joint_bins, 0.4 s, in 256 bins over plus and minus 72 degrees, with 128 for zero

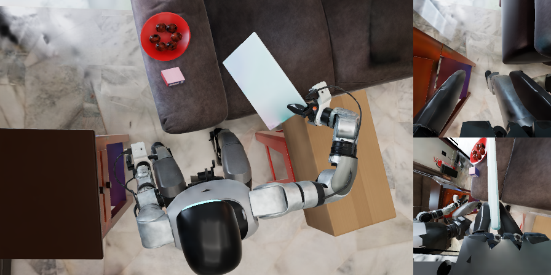R joints 11 -70 -13 18 54 53 65, 201 -315 851, 48 54 -69, 18 -83 -53, 8. L joints -10 10 7 81 6 -17 -1, 181 193 547, 53 6 -85, -4 -99 -9, 78. Camera 204 -1 1898, -3 -4 -100, -26 -97 5

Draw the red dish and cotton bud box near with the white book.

94 120 154 122 114 135 131 0 128 128 128 128 128 128 128 255
